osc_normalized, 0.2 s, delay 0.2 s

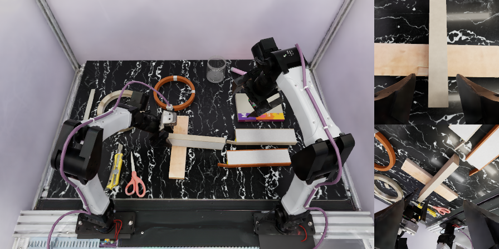R 335 -163 252, 27 10 -96, -81 -51 -28, 86. L 306 90 70, -2 -81 -58, -100 2 1, 62. Camera -174 7 949, 52 2 -85, 1 -100 -2

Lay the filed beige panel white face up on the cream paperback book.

[0.000, 0.000, 0.000, 0.000, 0.000, 0.000, -0.99, 0.003, 0.001, 0.004, -0.005, -0.004, 0.003, 0.53]
